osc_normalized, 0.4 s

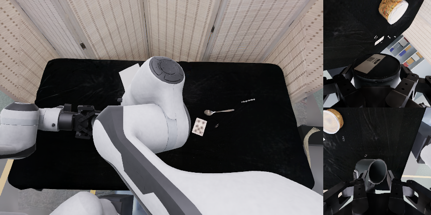R 320 133 310, -2 44 -90, -100 -6 -1, 36. L 364 263 161, 7 -93 -36, 75 -19 64, 80. Camera 133 -9 861, 41 2 -91, 4 -100 -1

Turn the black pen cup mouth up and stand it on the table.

[-0.001, 0.144, -0.004, 0.039, 0.000, 0.009, 0.16, -0.002, -0.001, 0.001, -0.023, 0.313, 0.120, 0.06]
